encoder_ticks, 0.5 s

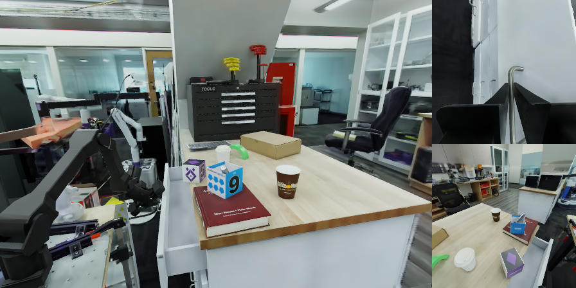R joints 64 154 81 25 24 -35, 297 454 -116, 63 38 -68, 77 -15 63, 5. Camera 246 -472 414, 35 90 -27, 93 -37 -3
2778,3803,2974,2333,2318,1652,5

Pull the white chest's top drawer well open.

2862,3771,2909,2341,2316,1743,0
